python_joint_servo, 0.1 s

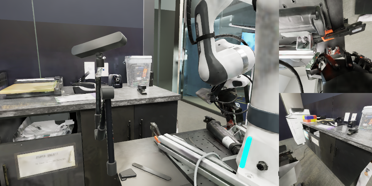R joints -150 -25 131 -164 -12 181 102, 289 -192 -30, -9 -30 -95, 96 -29 0, 62. Camera -247 384 246, 93 -30 -20, -30 -95 0
arm.servo_j([-2.618, -0.438, 2.282, -2.858, -0.216, 3.162, 1.788])
arm.gripper.move(0.062)

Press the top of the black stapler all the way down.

arm.servo_j([-2.351, -0.344, 2.032, -2.888, -0.222, 3.055, 1.786])
